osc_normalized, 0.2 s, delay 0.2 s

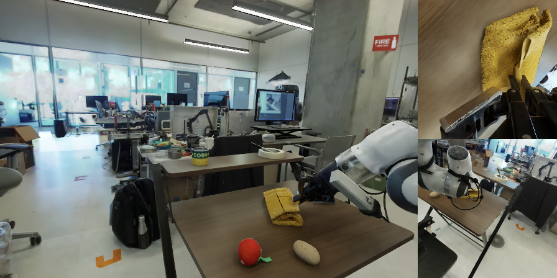R 698 9 61, 60 32 -74, 39 69 61, 9. Camera 262 522 359, 90 -40 -18, -40 -92 3

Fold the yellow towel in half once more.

[0.000, 0.002, 0.000, 0.000, 0.000, 0.000, 1.00]
